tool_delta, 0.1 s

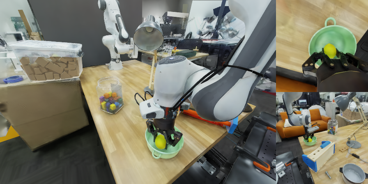R 89 413 295, 0 100 0, 80 0 -61, 50. Camera 437, -1 49 87, 100 2 0

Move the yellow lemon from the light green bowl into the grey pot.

R502502476500500500460
